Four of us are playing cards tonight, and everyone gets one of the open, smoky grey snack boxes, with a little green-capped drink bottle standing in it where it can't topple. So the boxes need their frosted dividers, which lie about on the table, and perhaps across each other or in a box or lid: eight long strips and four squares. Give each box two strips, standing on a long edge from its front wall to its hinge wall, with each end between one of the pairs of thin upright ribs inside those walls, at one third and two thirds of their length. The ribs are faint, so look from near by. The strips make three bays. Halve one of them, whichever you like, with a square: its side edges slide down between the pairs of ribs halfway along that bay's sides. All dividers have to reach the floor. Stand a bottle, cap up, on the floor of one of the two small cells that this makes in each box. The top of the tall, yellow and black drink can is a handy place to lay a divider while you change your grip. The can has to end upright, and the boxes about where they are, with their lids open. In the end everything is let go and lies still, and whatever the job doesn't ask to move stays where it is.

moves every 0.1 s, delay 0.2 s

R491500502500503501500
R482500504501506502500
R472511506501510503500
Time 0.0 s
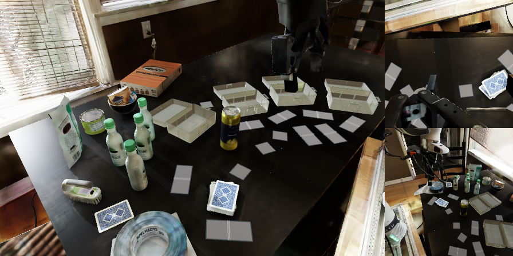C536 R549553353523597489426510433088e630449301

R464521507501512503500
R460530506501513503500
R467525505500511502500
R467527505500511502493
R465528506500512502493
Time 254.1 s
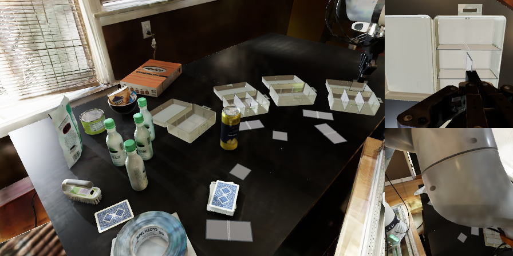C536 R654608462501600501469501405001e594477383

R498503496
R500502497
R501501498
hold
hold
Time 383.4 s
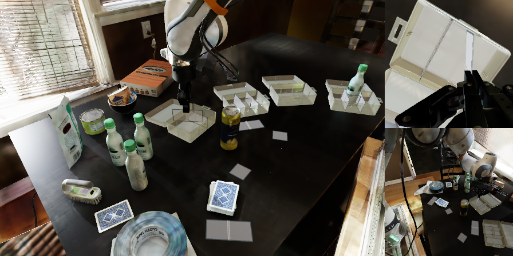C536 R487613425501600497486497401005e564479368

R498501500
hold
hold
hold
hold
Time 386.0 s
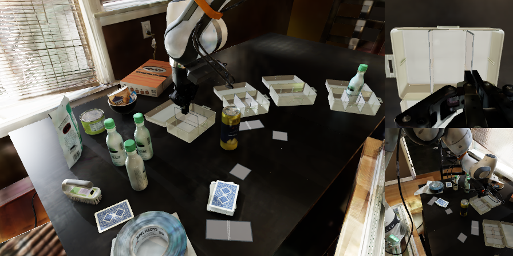C536 R486615425498600498438497421005e561480366

R502498500
R501498500
R501497499
R501498499
R501498499
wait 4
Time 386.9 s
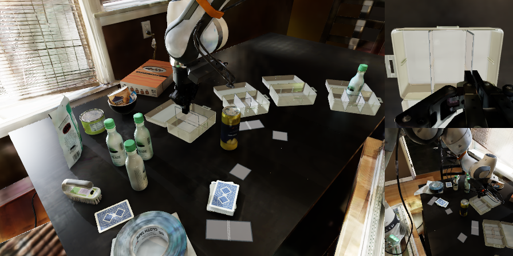C536 R487614425498600498438497421005e561479365

R500501501
R499501501
R499502501
R499503501
R499503501
R499504501
R499504501
R499505501
R499506501
R499506501
R499507501
R498507502
R498507502
R498507502
R498508502
R497508502
R497509503
R497510503
R497511503
R497512503
R497510503
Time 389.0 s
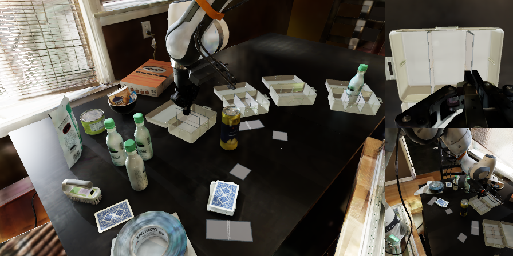C536 R487615424498600498438497421005e561479365

R496509504
R497509504
R497509503
R497509503
R497508503
R497508503
R497508503
R497508503
R498507503
R498506502
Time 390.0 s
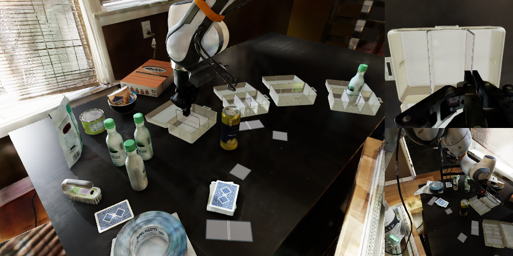C536 R487617425497600498438497421005e561480366

R499506502
R499506502
R499506502
R499506501
R499505501
R499505501
R499505501
R499505501
R499505501
R499501501
R499497501
R499497501
R499497501
R499497501
R499497501
R499497501
R499497501
R500497501
R500497500
R501497500
R501497499
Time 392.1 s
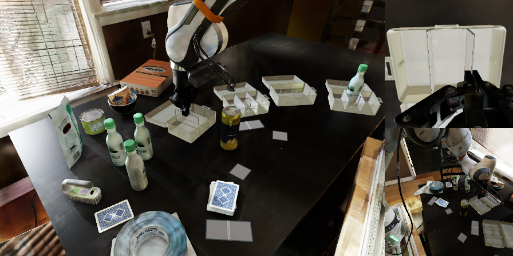C536 R486617425497600498438497421005e560481366

R502497499
R502497499
R501498499
R501498499
R502497498501500500495
R502496498502500501495
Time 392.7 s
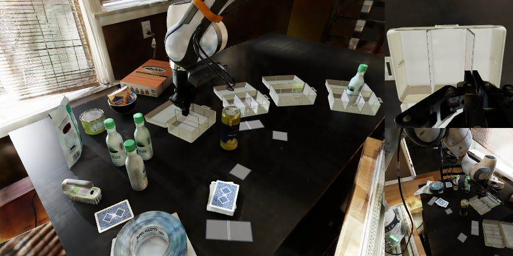C536 R486617426498600498439497421005e560481366

R503495497503501502495
R503494496503501503495
R504493495504501504495
R505492494505501505495
R505493494504501504495
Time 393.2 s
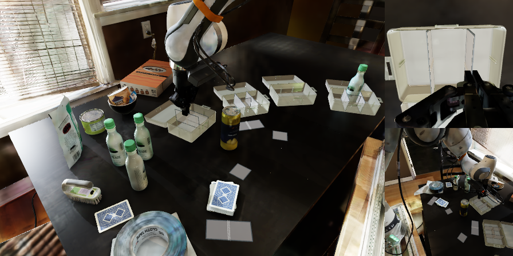C536 R486616426498600498439497421005e560480366

R505493494503501504495
R504494495503501503495
R504495495502501503495
R504496496502501502495
R504497496502501502495
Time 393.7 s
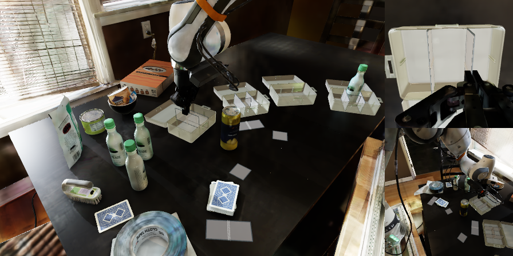C536 R486615425496600500439498421005e561479365

R504497496
R503498496
R503499497
R501500498
hold
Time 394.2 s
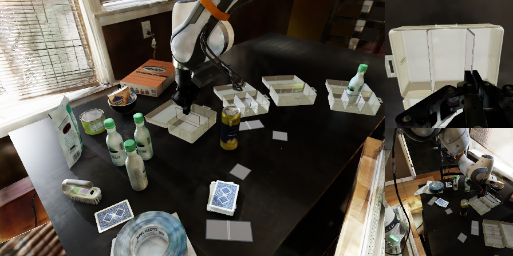C536 R487614424494600502439498421005e562477364

hold
R498501501
R498501501
R498501501
R498501501
